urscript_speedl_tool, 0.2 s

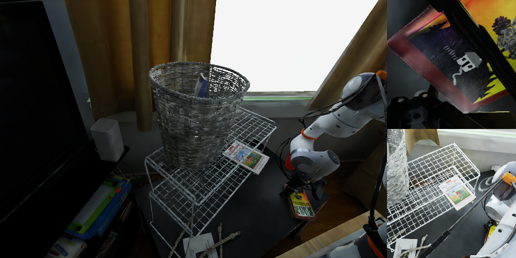R 550 868 609, -21 96 19, -67 0 -74, 88. Camera 869, 4 61 79, 100 -6 0

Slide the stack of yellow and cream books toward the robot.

speedl(in_tool([0.033, 0.009, -0.045, 0.01, 0.17, 0.10]), a=5)
rq_move(0)
